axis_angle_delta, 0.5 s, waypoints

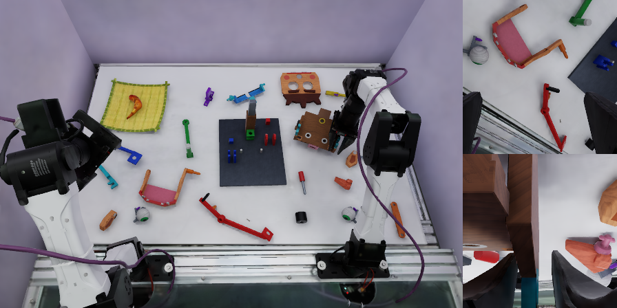R 358 -303 56, -21 12 -97, -40 -92 -2, 26. L 180 326 331, 60 12 -79, 66 -64 39, 82. Camera -164 54 954, 49 -2 -87, -2 -100 1

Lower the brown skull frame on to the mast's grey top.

right position: 0.0 0.0 0.0; rotation: -0.28 -0.86 0.43 0.6; gripper: 0.0
left position: 0.0 0.0 0.0; rotation: 0.39 0.90 -0.22 0.3
